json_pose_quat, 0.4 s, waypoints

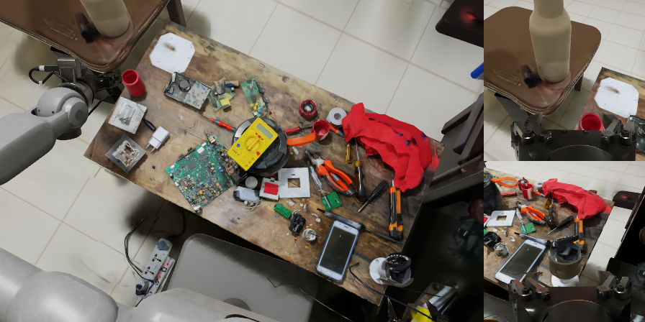R 209 -372 171, 67 25 -70, 34 -94 0, 86. L 524 544 178, 64 21 -74, 31 -95 1, 87. Camera 151 23 1260, 23 8 -97, 32 -95 0
{"right": {"position": [0.209, -0.372, 0.171], "rotation": [0.068, -0.908, -0.161, -0.381], "gripper": 0.086}, "left": {"position": [0.524, 0.544, 0.178], "rotation": [0.054, -0.921, -0.148, -0.357], "gripper": 0.087}}

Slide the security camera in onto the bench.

{"right": {"position": [0.273, -0.349, 0.101], "rotation": [0.066, -0.907, -0.159, -0.385], "gripper": 0.088}, "left": {"gripper": 0.088}}
